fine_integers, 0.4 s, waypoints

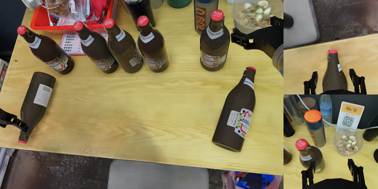R 462 -325 220, 78 22 -59, 27 -96 0, 72. L 258 334 99, -22 5 -97, 14 99 2, 72. Camera 149 -209 704, 31 24 -92, 6 -97 -23
46175,-32458,22046,-26701,-3630,-13637,7240,25798,33376,9880,-2067,-29084,-464,7167

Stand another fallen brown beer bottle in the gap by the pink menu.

46175,-32458,22046,-26701,-3630,-13637,7240,23447,33934,3778,-2062,-29063,-387,7196
